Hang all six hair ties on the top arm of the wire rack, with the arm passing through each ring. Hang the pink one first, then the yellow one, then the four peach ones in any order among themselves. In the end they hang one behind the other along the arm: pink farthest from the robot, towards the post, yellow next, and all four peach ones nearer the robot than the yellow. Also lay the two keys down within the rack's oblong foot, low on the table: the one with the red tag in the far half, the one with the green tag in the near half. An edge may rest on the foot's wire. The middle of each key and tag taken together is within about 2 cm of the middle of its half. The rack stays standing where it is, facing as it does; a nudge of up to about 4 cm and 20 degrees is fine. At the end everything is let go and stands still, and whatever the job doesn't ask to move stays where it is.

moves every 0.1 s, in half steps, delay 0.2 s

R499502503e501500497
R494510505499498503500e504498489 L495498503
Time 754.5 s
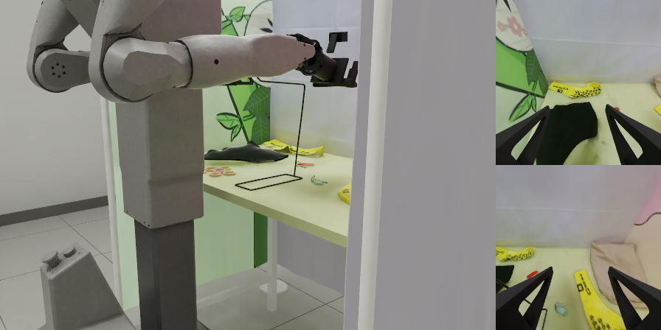C512 R570510562572537560564501423089e444499466 L497513656574539555561496421089e376500553

R486522513500496504500e512498479 L495498504
R477538517499496507500e522496468 L497498503
R472550520495494509500e529494458 L496498502
R465558519493492510500e535494453 L496498502
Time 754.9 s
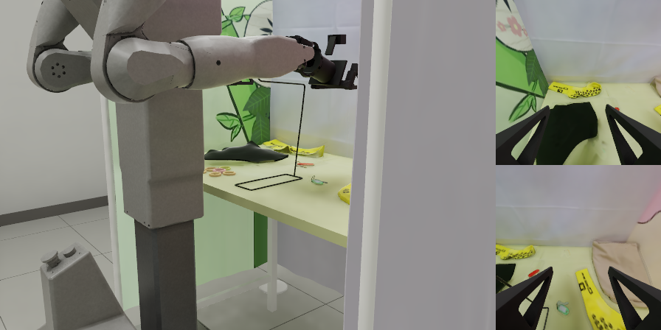C512 R568514565570539560565502424089e446499463 L497513656574539555561496421089e376500553

R462566513492492510500e540492448
R458576509490492511500e543488445
R456582500488494512500e546486443
R456582492487494510500e547484445
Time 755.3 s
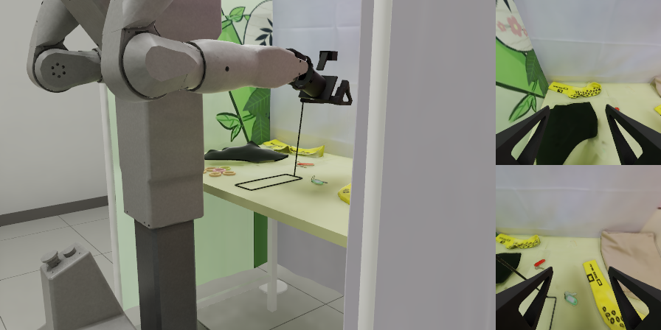C512 R560527569563547561569503427089e453498454 L497513656574539555561496421089e376500553

R456580485485494511500e546482448
R459576477485496509500e542482452
R461568474486496509500e538482458
R470558474488496508500e532484465
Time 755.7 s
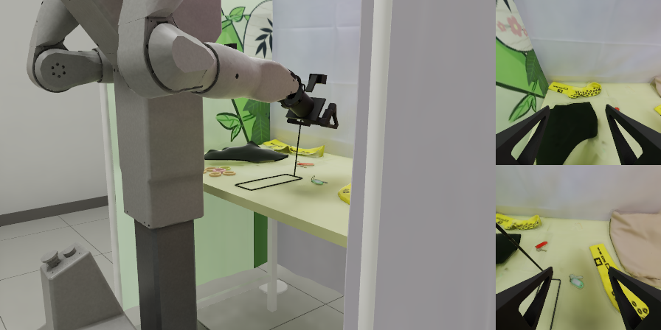C512 R551543567557558558571501429089e462495445 L497513656574539555561496421089e376500553

R477544475489498505500e523488474
R486526484495500503500e513492485
R493508494e504496494
hold
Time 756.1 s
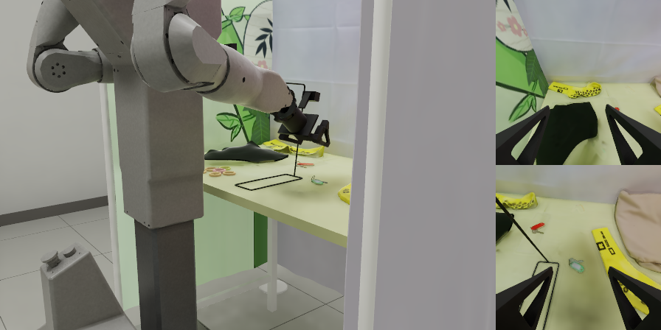C512 R546552563554564555572498431089e467493440 L497513656574539555561496421089e376500553

hold
hold
hold
R482504508500492500475
R465508519498484501475
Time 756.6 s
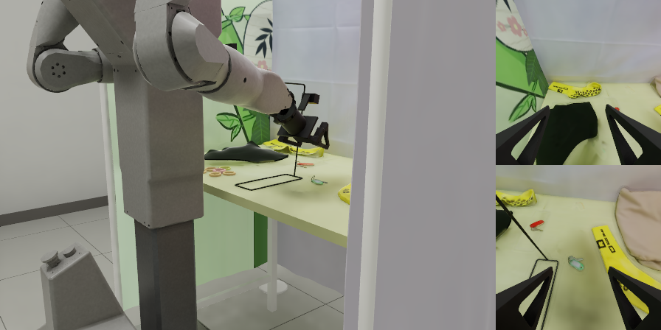C512 R546553562554564555572499431089e469492439 L497513656574539555561496421089e376500553

R426514541496466502486
R409518551496454500500
R397520559496446500500
R401522557496446500500
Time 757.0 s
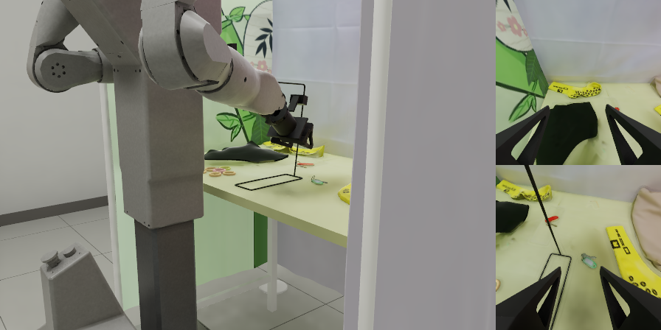C512 R529555572537565566587500451063e475492438 L497513656574539555561496421089e376500553

R403518558495448498500
R404518560495448498500
R403518562495448498500
R406518563497448497500
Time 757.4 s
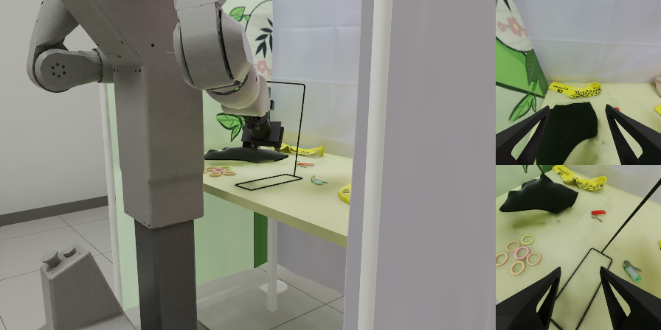C512 R509560581514568572598499482063e485493440 L497513656574539555561496421089e376500553

R407518565497448499500
R407518565497448499500
R427520562497458499500
R443518557499466498500
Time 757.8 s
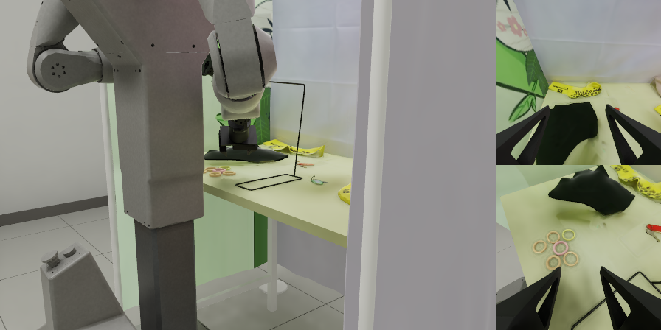C512 R487565592486570570598500520063e495497449 L497513656574539555561496421089e376500553

R470522540499482498500
R491524528501494497500
R496518515
R498516505
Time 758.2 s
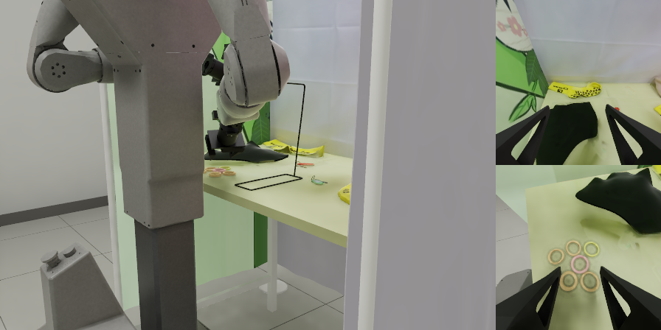C512 R479569601476571567594500534063e499501460 L497513656574539555561496421089e376500553

R496506502
hold
hold
hold
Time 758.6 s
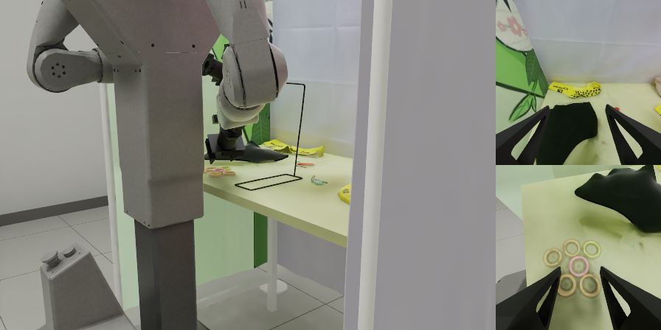C512 R479571601476571566594500534063e499502461 L497513656574539555561496421089e376500553

R495510504
R491520509
R491524513500502500500
R491522515
R493518514
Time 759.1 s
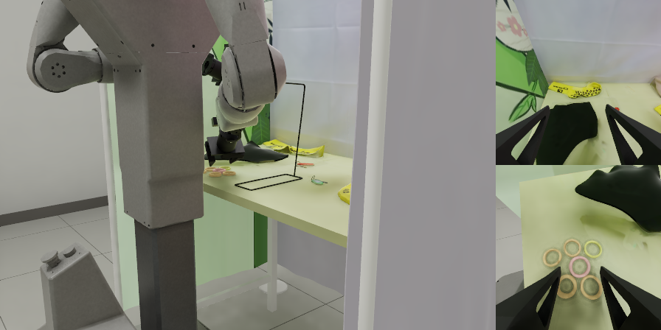C512 R478574602476571566594500534063e498502462 L497513656574539555561496421089e376500553

R494518511
R497512508
R499506507
R500504504
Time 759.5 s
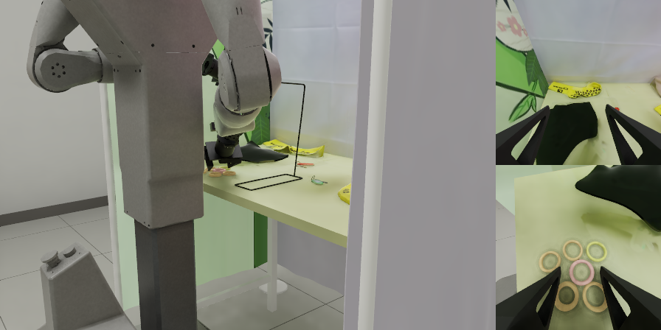C512 R476578604476571566594500533063e496503465 L497513656574539555561496421089e376500553

R500504504
R500504504
R500502504
R499502503500500500470
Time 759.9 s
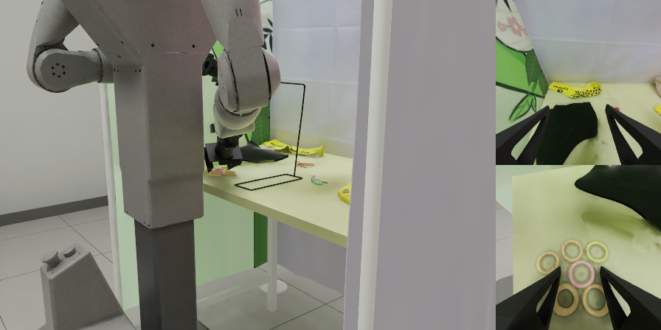C512 R476579604477571566594500533063e496504466 L497513656574539555561496421089e376500553

R499500503500500500470
R501500502500500500481
hold
hold
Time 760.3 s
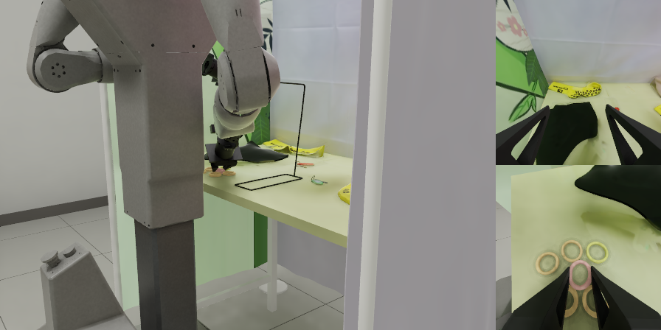C512 R476579604477571566594500533031e496504466 L497513656574539555561496421089e376500553

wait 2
R501486493
R504474485
R521452455496510506500
R539446422490520511500
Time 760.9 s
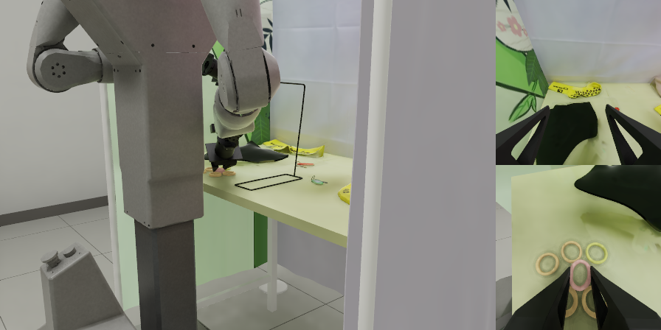C512 R476576605476571567594500534031e496503463 L497513656574539555561496421089e376500553

R554450389484530518500
R554456374481536522500
R544454381489532514500
R531450391496526506500e476438392
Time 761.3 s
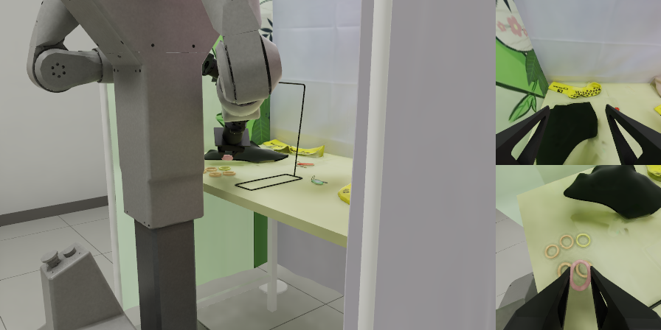C512 R489563587483574566599512512031e495495447 L497513656574539555561496421089e376500553

R521442407506516495500
R514444421513508485500
R509444434519504478500
R510444445522502472500
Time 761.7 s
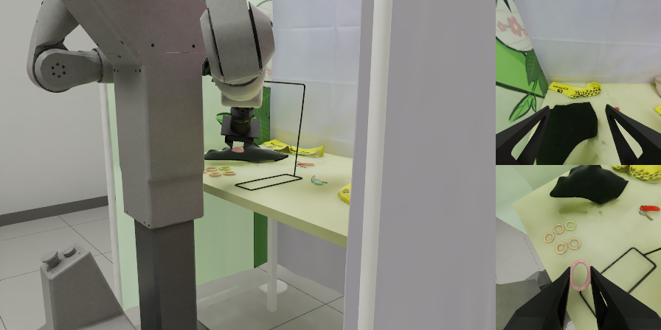C512 R494553573493571570600508502031e492486431 L497513656574539555561496421089e376500553

R503444450524496467500
R501444453525494464500
R500444456528494461500
R495442460530492460500
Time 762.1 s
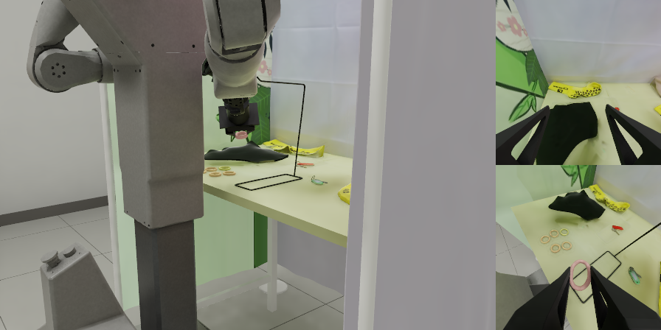C512 R497541565508556582599484502031e494474419 L497513656574539555561496421089e376500553

R489444463531490457500
R491444467532488454500
R494468478517492475500
R497494488502498495500
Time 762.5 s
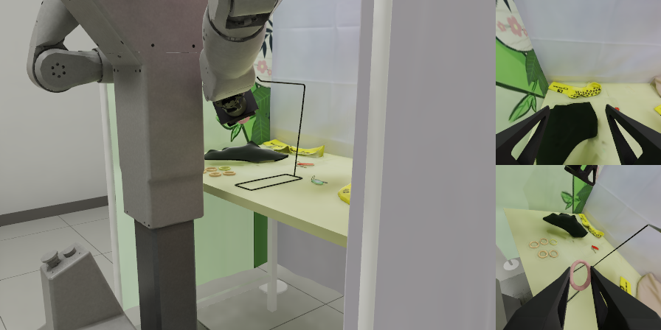C512 R497528560517530594588453499031e497465412 L497513656574539555561496421089e376500553

R500504496
hold
hold
hold
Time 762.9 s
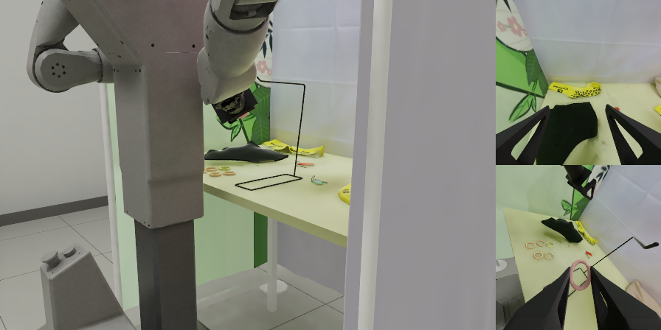C512 R496527558516529594587451500031e500462410 L497513656574539555561496421089e376500553

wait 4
R518498487506500493500
R539494475511500486500
R555484461521496473500
R561476452526494461500
R535466462531488457500
R507460472531484457500
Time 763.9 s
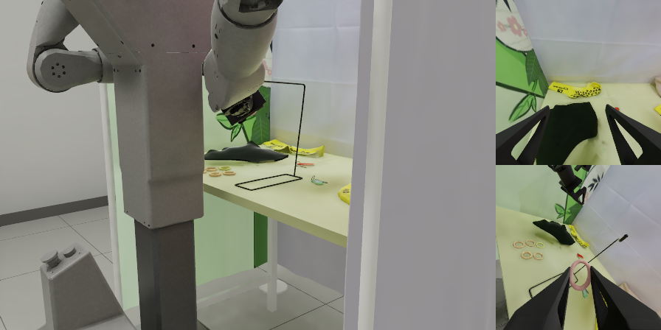C512 R505523553519511598578438492031e503458409 L497513656574539555561496421089e376500553

R482448489533480458500
R467438500534476455500
R461438507534476455500
R461438511535476457500e487522510
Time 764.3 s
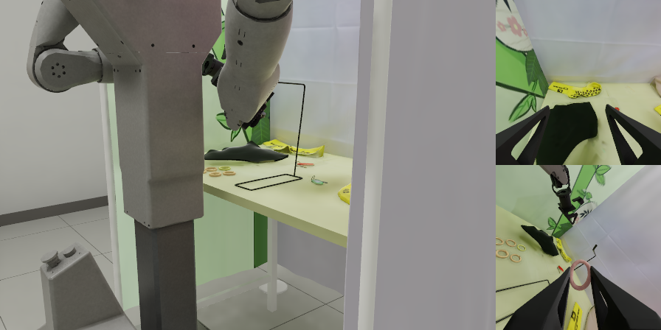C512 R503513548504485599556419485031e506456408 L497513656574539555561496421089e376500553

R481458522526484470500e477532513
R508478532516492482500
R517494527507496492500
R519496522
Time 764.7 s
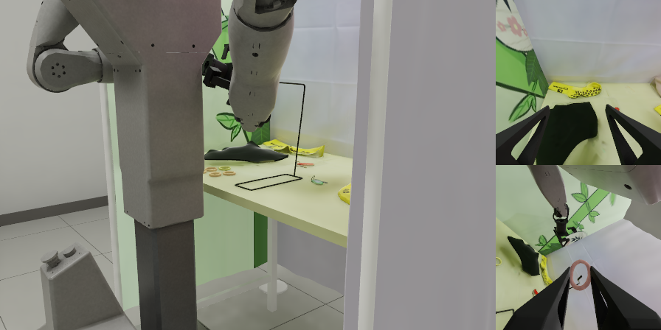C512 R499504553487467594540412475031e505461411 L497513656574539555561496421089e376500553

R512500512e480514505
R504500505e479508498
hold
R490504498
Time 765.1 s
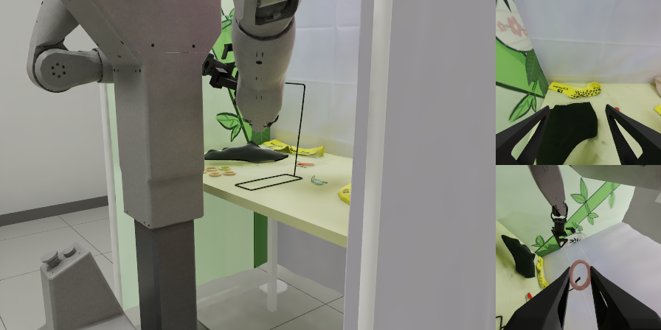C512 R503503555486466593538411473031e504463412 L497513656574539555561496421089e376500553

R496502500
hold
hold
R505504502
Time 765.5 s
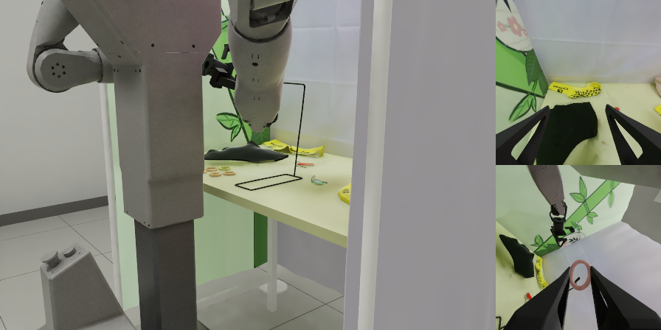C512 R501503555486466593539412474031e502464412 L497513656574539555561496421089e376500553

R511506504
R522508514
R528504527e478528515
R533504533e472536520
R531506534
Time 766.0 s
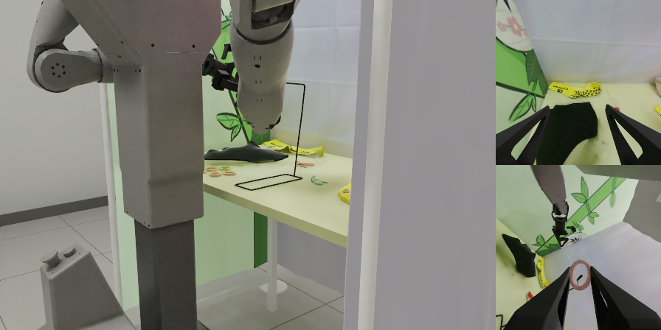C512 R503505557484468593539411476031e502466414 L497513656574539555561496421089e376500553

R529518535
R543518540
R548512546e492544539
R549504548e492544539
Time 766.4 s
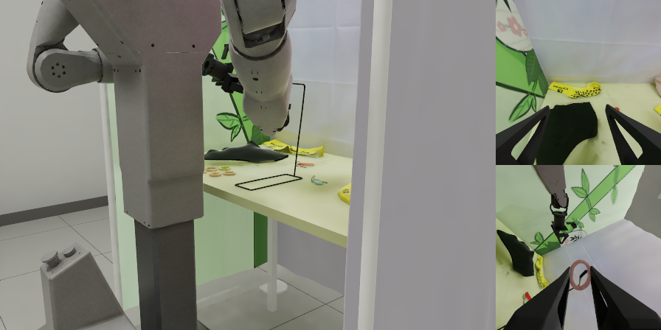C512 R509508563485467593539411475031e499474419 L497513656574539555561496421089e376500553

R544500548
R542500547
R534500535
R522500523
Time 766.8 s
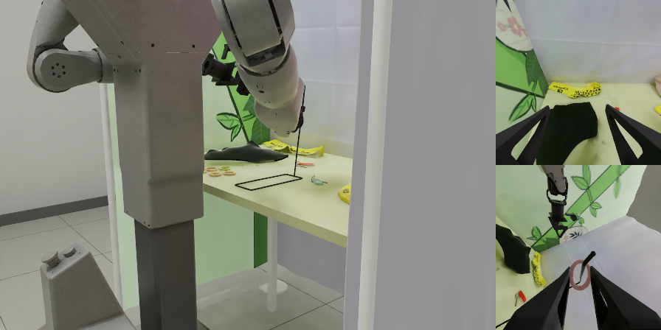C512 R518509572486467593539411475031e499480426 L497513656574539555561496421089e376500553

R510500511
R502502504
hold
hold
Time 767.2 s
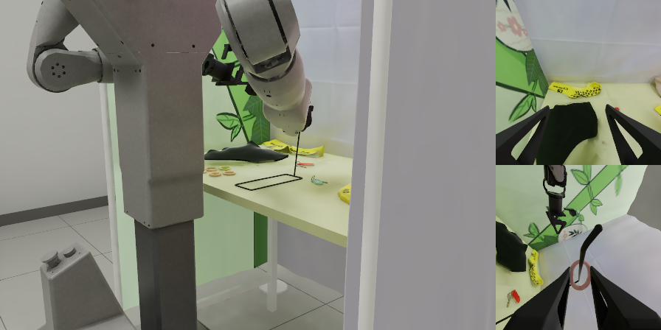C512 R521509575486467593538411474031e500483429 L497513656574539555561496421089e376500553

hold
R501500502498502501525
R501500502498502501525
R500498500500500500515
hold
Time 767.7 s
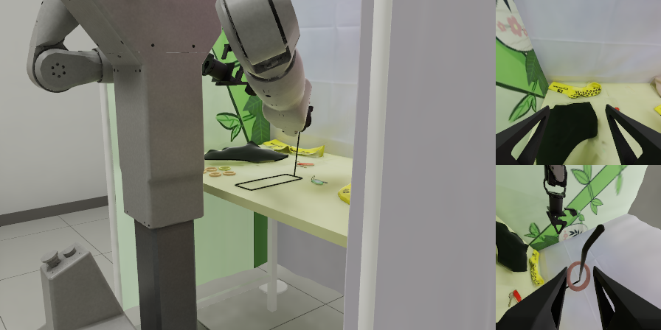C512 R522510575486468594538411475054e500483429 L497513656574539555561496421089e376500553

hold
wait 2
R510510498
R522518496
R535540490500504500496
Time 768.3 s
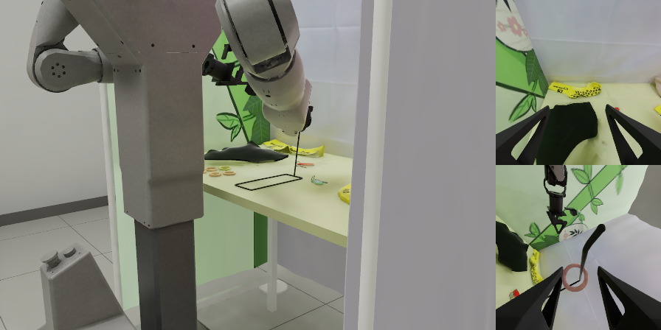C512 R522510575486467593539411475055e500483429 L497513656574539555561496421089e376500553

R544552486500506500500
R494568468496520502500
R447574452495532503500
R406578449491534509500
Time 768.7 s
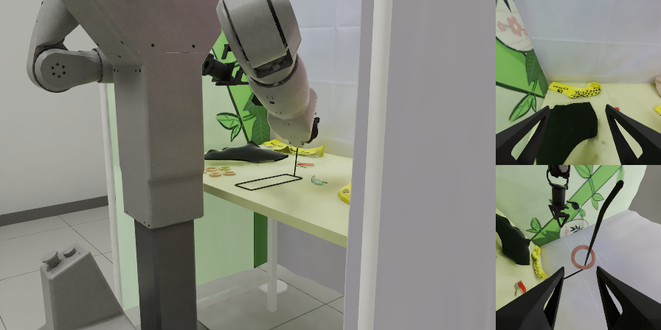C512 R529519572491468594536411473051e496484430 L497513656574539555561496421089e376500553

R388590457483528515500e369496479
R412576486476518520500e395498491
R437562512471510522500
R457548535469502523500
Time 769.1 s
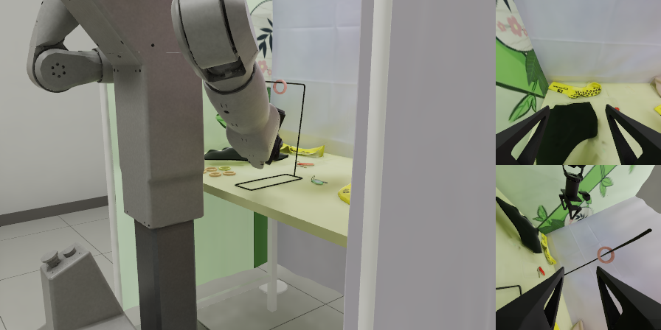C512 R508537565512482598541411479051e480484427 L497513656574539555561496421089e376500553

R465544543467498524500
R464544552463494526500
R461540560462490528500
R467534571463488530500
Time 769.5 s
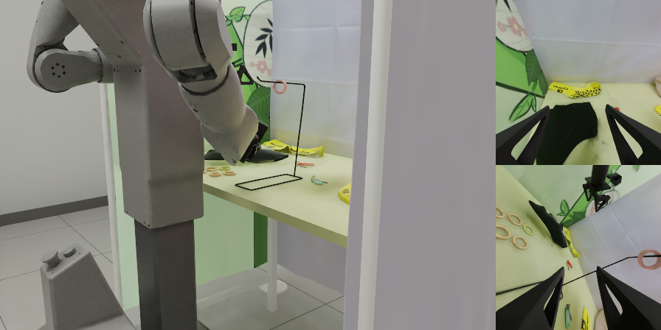C512 R502547571511508599554416500051e473485428 L497513656574539555561496421089e376500553

R477532574461488531500
R481530577461486531500
R481528582461484531500
R480530584461484531500
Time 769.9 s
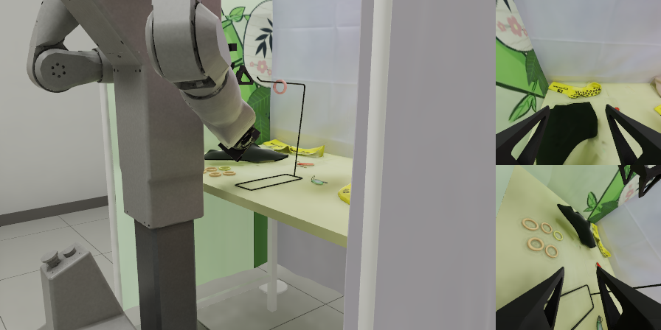C512 R494556583496539592570435530051e474491437 L497513656574539555561496421089e376500553

R481530588461484531500
R483532587460484532500
R484530585461486529500
R496514563477492517500
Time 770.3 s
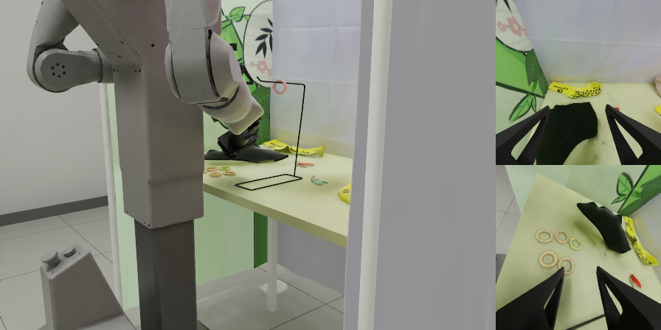C512 R487564596474561575577466555051e478500453 L497513656574539555561496421089e376500553

R494514562478490519500e536526587
R480528556470486525500e542524600
R487532543473488517500
R503510549488488508500
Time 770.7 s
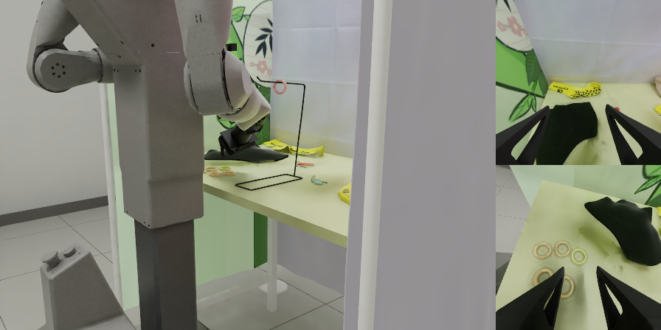C512 R482572606456571555575494566051e484507472 L497513656574539555561496421089e376500553

R496510535494482507500
R495518518495484504500
R504514509497490499500
R501504502500494500500
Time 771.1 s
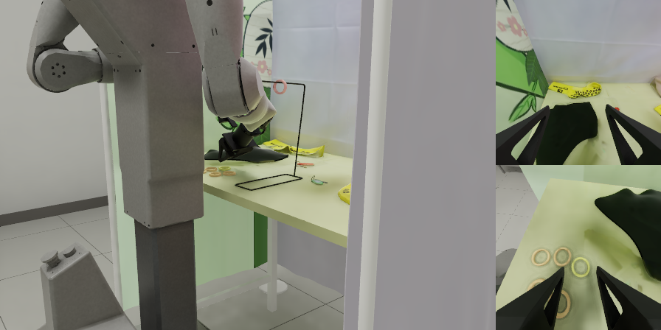C512 R482573613449571548569500572051e488508482 L497513656574539555561496421089e376500553

hold
hold
hold
hold
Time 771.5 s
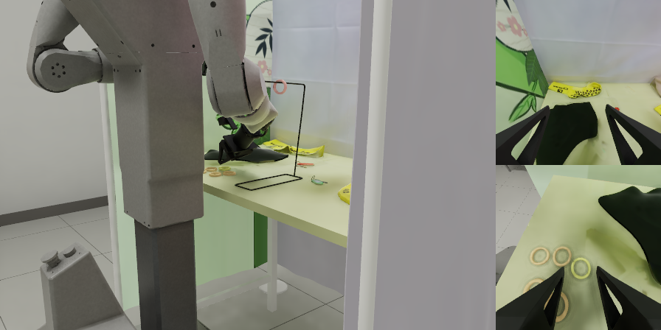C512 R481574613448571547567500574051e489508484 L497513656574539555561496421089e376500553

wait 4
R502508504
R503516507
R502520508
R498516510
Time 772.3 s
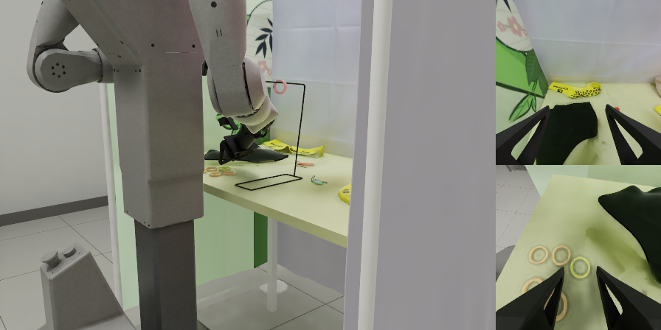C512 R482576612447571546567501575051e490508485 L497513656574539555561496421089e376500553

R495510509
R495506509
R498506505
R497504503
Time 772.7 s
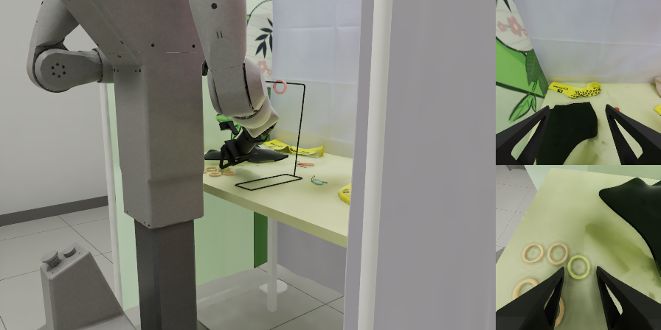C512 R482578613447571546567501574051e490509486 L497513656574539555561496421089e376500553

R497504503
R497506503
R497506503
R499504503
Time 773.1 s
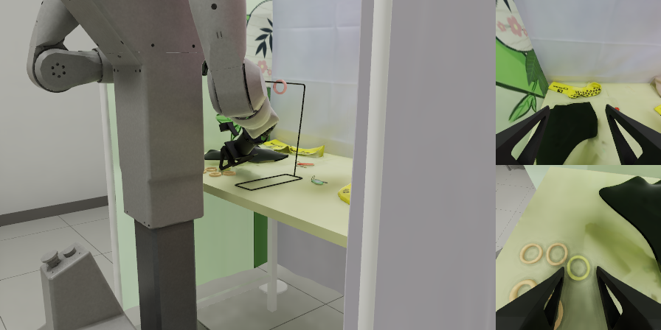C512 R482579614447571547567501574051e490509487 L497513656574539555561496421089e376500553

R497504503
R499504503
R499504503
R497504503
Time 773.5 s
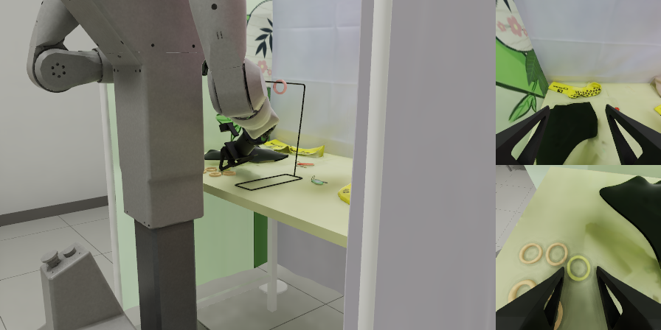C512 R482579614446571546566501575051e490509487 L497513656574539555561496421089e376500553

R499504503
R499504503
R499504503
R499504503
R499504503
R499504503
R499504503
R499504503
R499504503
R499504503
R499508503
R499508503
R499510503
R499510503
R500508504
R500508504
R500508504
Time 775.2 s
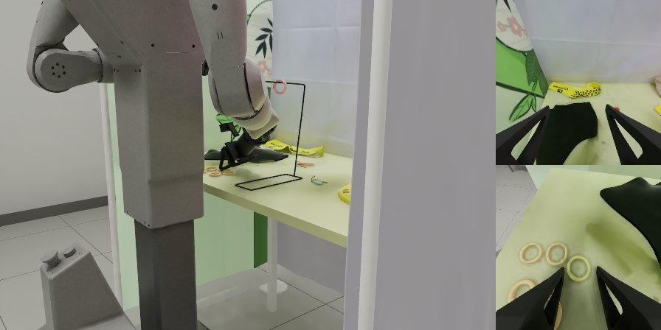C512 R482579614446570546566501575051e490509487 L497513656574539555561496421089e376500553

R500508504
R502508504
R500508504
R500508504
R501508506
R501508506
R500508504
R500508504
R503508505
R503504505
R502502504
R502504504500502496480
R500504504500502496480
R502504504501502497489
R504504505
R506504504
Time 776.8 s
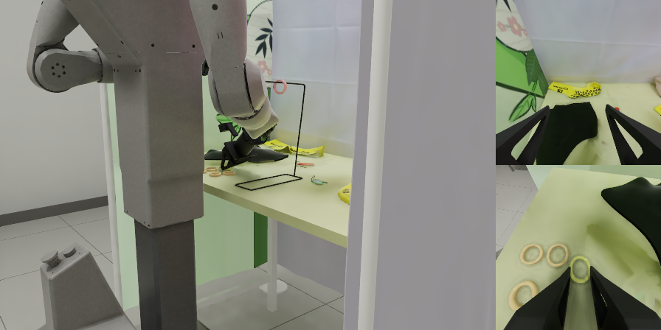C512 R481579614446571546565501576031e490509487 L497513656574539555561496421089e376500553

R506504504
R505490502
R505474502
R518462467515504491500
R530454440532506488500
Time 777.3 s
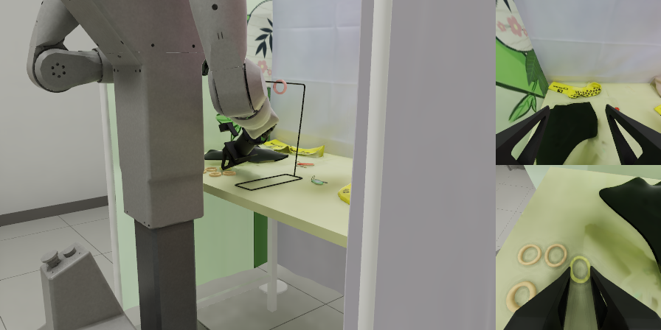C512 R482578615448571547567500574031e490508483 L497513656574539555561496421089e376500553

R545480393538508482500
R528508403521504488500
R524504403525502486500
R515492447522502490500
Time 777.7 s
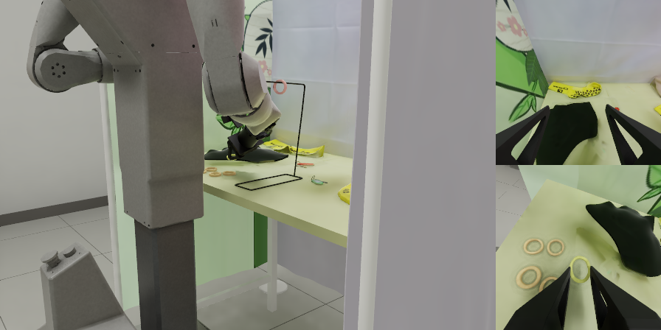C512 R490571602458563566570476568031e489505468 L497513656574539555561496421089e376500553

R529480429534504489500
R542488399543508483500
R546480375547508478500
R534484368541506479500e508434388
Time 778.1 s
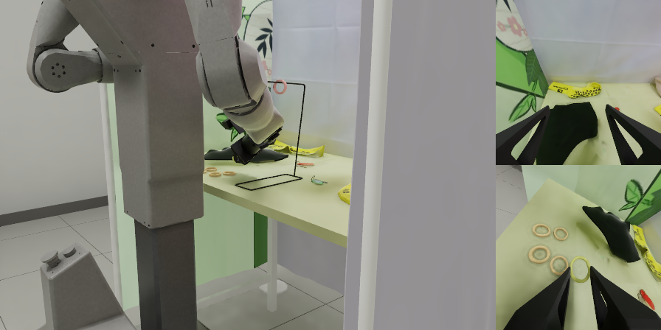C512 R499564590470541586568446550031e489497449 L497513656574539555561496421089e376500553

R519460390542506481500e504440408
R513446404540506482500
R507424420541506483500
R496416425539506484500
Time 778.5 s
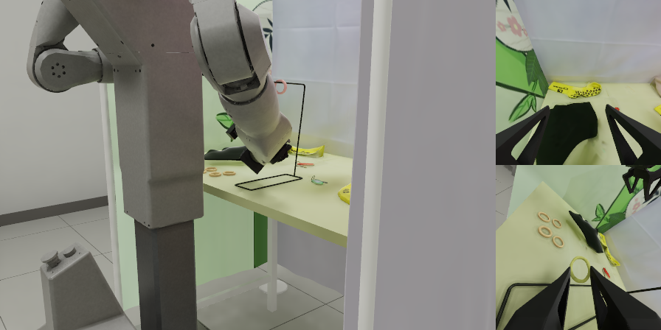C512 R505555570480516597560424525031e488487431 L497513656574539555561496421089e376500553

R481400434537506485500
R475390441534506484500e506440438
R468378451533506485500e516436440
R469376453530504484500
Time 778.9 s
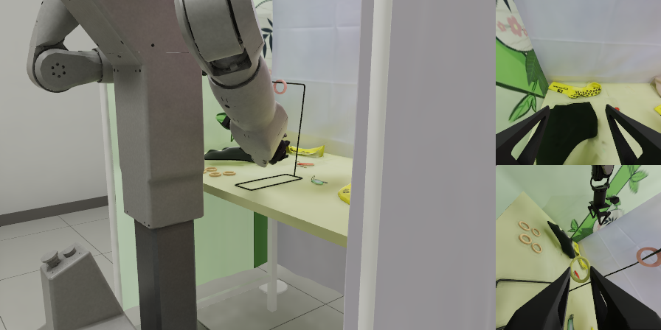C512 R504536560487492599553415500031e486478421 L497513656574539555561496421089e376500553

R474368459533506485500
R468372460534506487500
R484416485521504493500
R504460509509500496500
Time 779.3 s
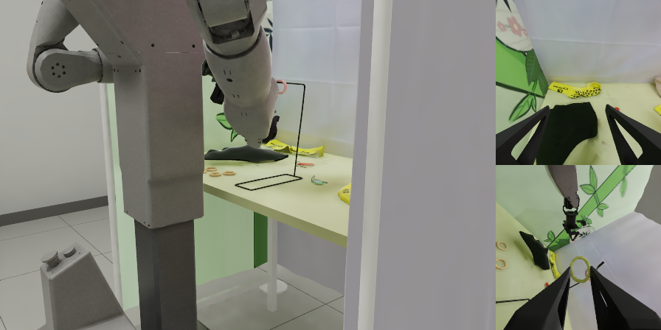C512 R500510552489469594542413476031e487469413 L497513656574539555561496421089e376500553

R518492520
R523496520
R512502512
R503502505
